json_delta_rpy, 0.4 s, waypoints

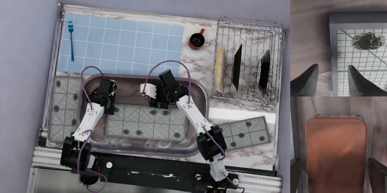R 351 24 40, -6 56 -83, 100 6 -4, 69. L 257 257 47, 8 -1 -100, 5 -100 1, 33. Camera 148 55 1505, 14 2 -99, 13 -99 0

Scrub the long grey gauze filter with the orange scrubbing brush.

{"right": {"position": {"x": 4.3, "y": -15.4, "z": 2.2}, "rotation": {"roll": 13.7, "pitch": 0.3, "yaw": -0.4}}, "left": {"position": {"x": -3.8, "y": 0.1, "z": -29.2}, "rotation": {"roll": 0.2, "pitch": 0.2, "yaw": 0.2}, "grip": 0.40}}
